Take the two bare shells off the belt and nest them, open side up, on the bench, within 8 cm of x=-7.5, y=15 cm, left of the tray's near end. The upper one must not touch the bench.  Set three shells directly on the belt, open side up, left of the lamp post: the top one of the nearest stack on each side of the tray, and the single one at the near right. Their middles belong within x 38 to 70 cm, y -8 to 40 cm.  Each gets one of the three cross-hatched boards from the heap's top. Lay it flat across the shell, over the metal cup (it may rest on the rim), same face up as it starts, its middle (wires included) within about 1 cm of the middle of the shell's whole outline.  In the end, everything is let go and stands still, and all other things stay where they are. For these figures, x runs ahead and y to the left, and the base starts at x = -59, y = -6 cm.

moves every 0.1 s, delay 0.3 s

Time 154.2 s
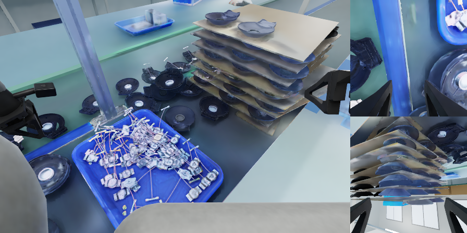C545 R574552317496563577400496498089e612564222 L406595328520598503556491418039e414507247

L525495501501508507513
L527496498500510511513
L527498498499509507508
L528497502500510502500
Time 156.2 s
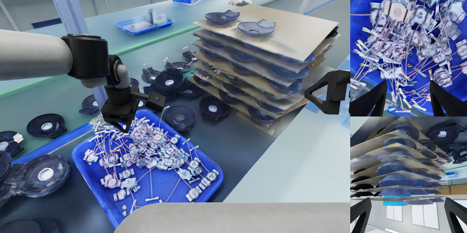C545 R574552317496563577400496498089e612564222 L467593333499600501484501401052e420508266

L524508501498510499500e505512517
L520507499498508499500
L512504498498505500500
L506505498
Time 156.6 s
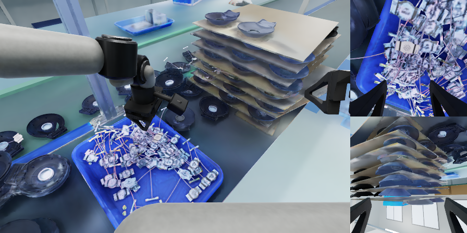C545 R574552317496563577400496498089e612564222 L480594335499600502468502405052e423510275

L503508498
L503510498
L502508499
L502508498
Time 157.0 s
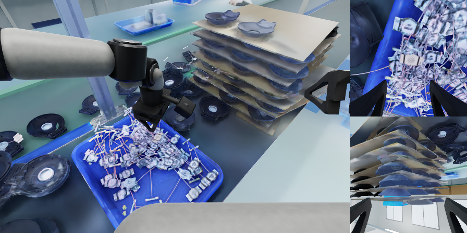C545 R574552317496563577400496498089e612564222 L484596335500600501463501407052e424512278

L502507498
L502507498
L501506499
L500506499
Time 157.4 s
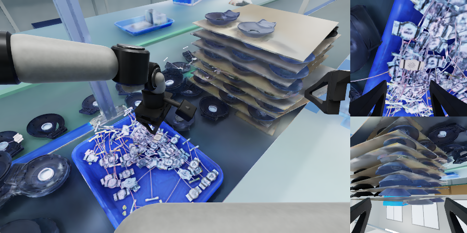C545 R574552317496563577400496498089e612564222 L486599335500600500462500407052e425514280

L500504499
L500502499
L501502499
hold
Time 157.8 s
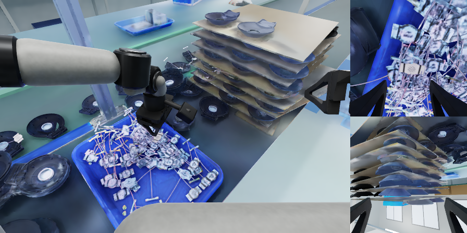C545 R574552317496563577400496498089e612564222 L486601335500600500462500407052e425515280

hold
hold
hold
hold
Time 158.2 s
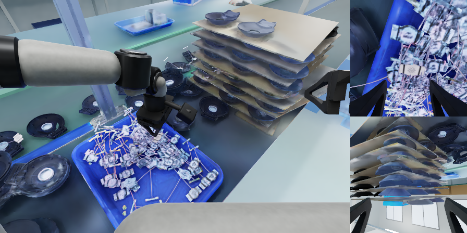C545 R574552317496563577400496498089e612564222 L486601335500600500462500407052e425515281

L498505498500505500500
L497510496500511500500
L497514495499510500500
L496512497500505500500
L499507498500503499500
L501506498
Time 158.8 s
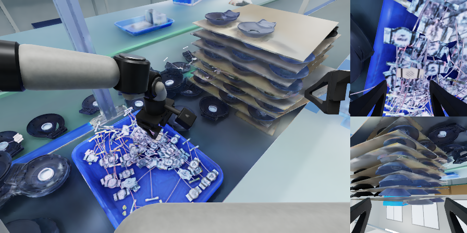C545 R574552317496563577400496498089e612564222 L485605334499600500453500412052e425516280

L500506500
L500507499
L500506499
L501505499
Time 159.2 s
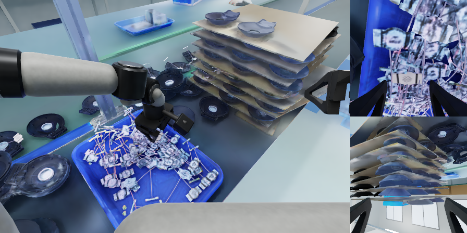C545 R574552317496563577400496498089e612564222 L484607334499600500452500412052e424517280

L501504499
L502503499
L502502499
L501502500
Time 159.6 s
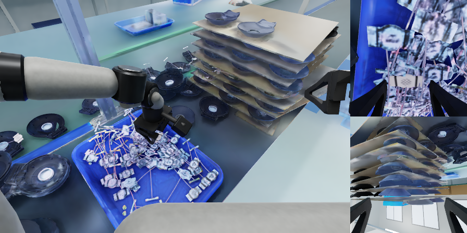C545 R574552317496563577400496498089e612564222 L484610334499600500452500412052e424518281

L501502499500501500495
L501502499500501500495
L501502499500501500490
L501502498499501500490
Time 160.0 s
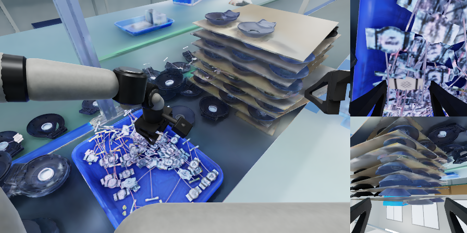C545 R574552317496563577400496498089e612564222 L484610334499600501452500412051e424519281

L501502498499500500490
L501502498499500500490
L501502498499501500495
L501502498499501499495
